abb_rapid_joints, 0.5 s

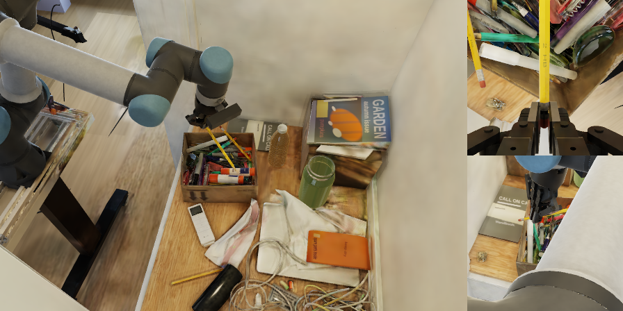R joints -180 -68 85 -94 -81 40, 581 171 209, -21 15 -97, -66 -76 2, 6. Camera 827 -490 1054, -13 55 -82, 97 23 0
MoveAbsJ [-180.2,-67.9,84.6,-94.3,-81.1,39.9], vmax, fine, tool0;
g_MoveTo 6.4;

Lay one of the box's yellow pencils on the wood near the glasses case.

MoveAbsJ [-192.3,-73.7,97.1,-106.2,-83.0,54.4], vmax, fine, tool0;
g_MoveTo 0.0;
